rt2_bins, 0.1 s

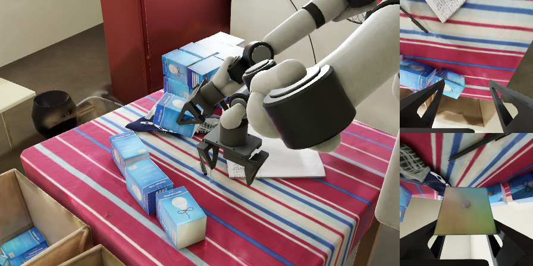R 549 27 119, 67 24 -70, -34 94 0, 66. L 309 182 140, 2 -3 -100, -100 1 -2, 89. Camera -67 836 755, 47 -68 -56, -82 -57 0

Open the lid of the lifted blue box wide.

0 122 123 130 129 124 136 78 130 121 130 118 124 125 2
